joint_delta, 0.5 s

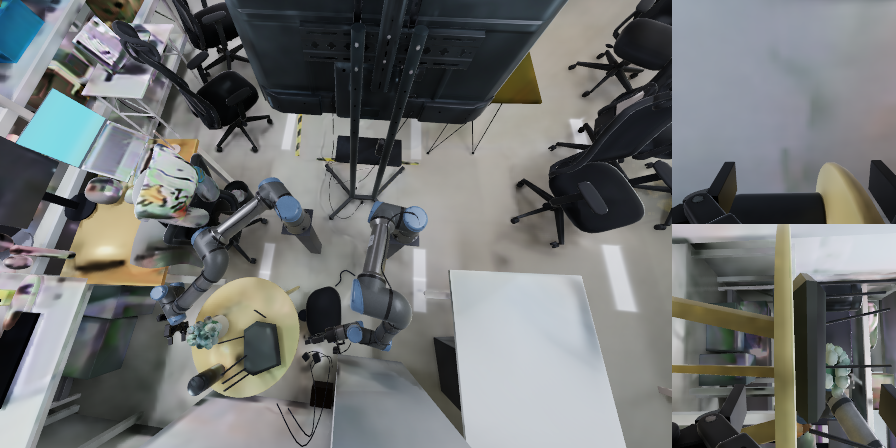R joints 80 -160 -83 -117 -29 90, -631 183 728, -32 95 0, 2 1 100, 87. L joints 45 -185 -16 -156 206 -87, -712 876 762, -95 -31 2, -1 -3 -100, 88. Camera -348 -12 2058, 28 7 -96, 10 -99 -5

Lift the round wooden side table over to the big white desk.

R489482527488465494500 L490469500517496478500
